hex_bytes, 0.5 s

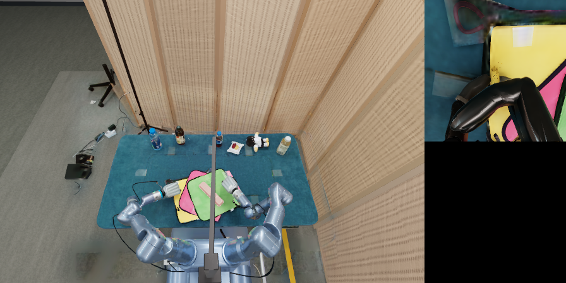R 141 1349 532, 0 100 -1, -68 0 74, 71, tips -33 88 121, -44 146 135, -48 85 91, -60 85 75, -70 83 58. L -240 1414 526, 1 100 1, 96 -1 29, 8, tips 26 98 107, 50 109 129, 49 82 88, 57 80 67, 73 82 57. Camera 1418, 1 83 55, 100 -1 0

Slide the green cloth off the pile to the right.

8008008008008008003EE8008008008008008008008008008008008008008008007F67FA75F800800800FFF800800800800800800800800800800800800800800800
